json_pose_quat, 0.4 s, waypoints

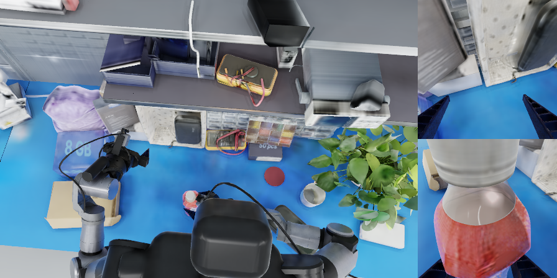R 260 103 93, 31 85 -43, 94 -34 -1, 61. L 437 324 192, 79 -19 -59, -27 -96 -4, 103. Camera -11 15 1320, 40 3 -91, 8 -100 1
{"right": {"position": [0.260, 0.103, 0.093], "rotation": [0.308, -0.695, -0.483, -0.436], "gripper": 0.061}, "left": {"position": [0.437, 0.324, 0.192], "rotation": [0.042, 0.881, -0.130, 0.452], "gripper": 0.103}}

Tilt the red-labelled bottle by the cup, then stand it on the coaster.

{"right": {"position": [0.266, 0.085, 0.125], "rotation": [0.302, -0.700, -0.472, -0.443], "gripper": 0.021}}
